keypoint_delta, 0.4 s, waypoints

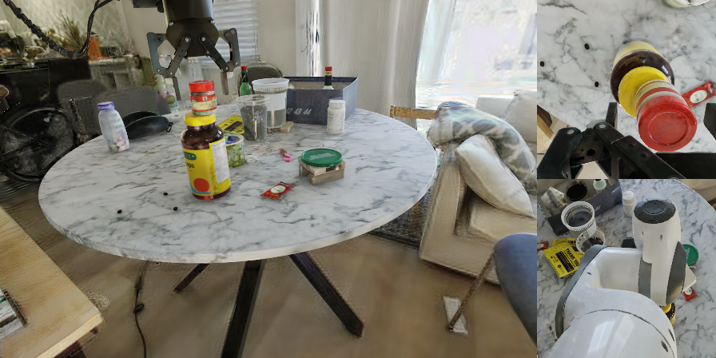R -121 89 514, 0 100 -1, 93 0 36, 80. Camera 280, -2 45 89, 100 6 0

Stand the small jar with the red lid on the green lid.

R501501499495499498503500502
